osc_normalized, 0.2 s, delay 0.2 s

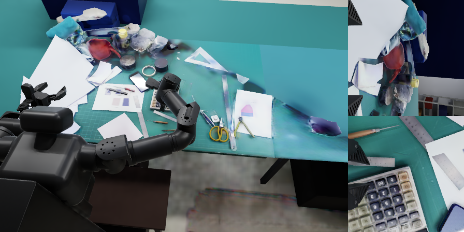R 486 -360 49, 10 15 -98, 94 -34 4, 32. L 481 223 200, 95 -17 -28, -16 -99 3, 108. Camera -351 -492 1257, 54 5 -84, 9 -100 0

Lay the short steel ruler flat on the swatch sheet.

[0.001, -0.001, -0.001, 0.000, 0.000, 0.000, 0.40, 0.000, 0.000, 0.000, 0.000, 0.000, 0.000, -1.00]
